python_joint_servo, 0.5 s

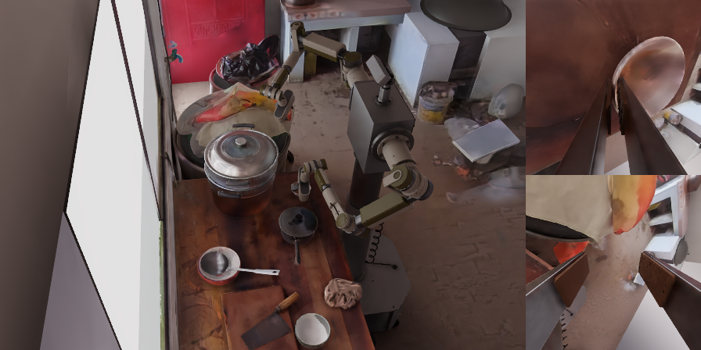R joints -10 34 -113 76 122 95, 273 -494 316, -27 -55 -79, -54 -59 60, 59. L joints 52 103 -69 -42 66 -77, 257 -168 40, -4 -33 -94, -13 -93 33, 6. Camera 735 1571 1932, -11 -71 -70, -99 16 0
right.servo_j([-0.183, 0.591, -1.968, 1.332, 2.124, 1.657])
right.gripper.move(0.059)
left.servo_j([0.911, 1.803, -1.212, -0.737, 1.144, -1.344])
left.gripper.move(0.006)

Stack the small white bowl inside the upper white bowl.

right.gripper.move(0.060)
left.servo_j([0.886, 1.791, -1.263, -0.752, 1.174, -1.370])
left.gripper.move(0.000)
